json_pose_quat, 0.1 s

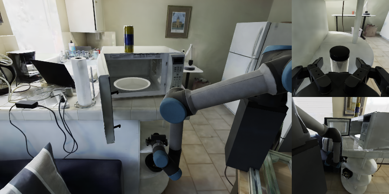R 501 -49 319, 39 -87 -31, -91 -41 0, 85. Camera 251 767 1028, 35 -84 -42, -92 -39 3
{"arm": {"position": [0.501, -0.049, 0.319], "rotation": [0.319, 0.679, -0.439, 0.494], "gripper": 0.085}}

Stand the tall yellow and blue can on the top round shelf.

{"arm": {"position": [0.501, -0.045, 0.324], "rotation": [0.315, 0.688, -0.433, 0.489]}}
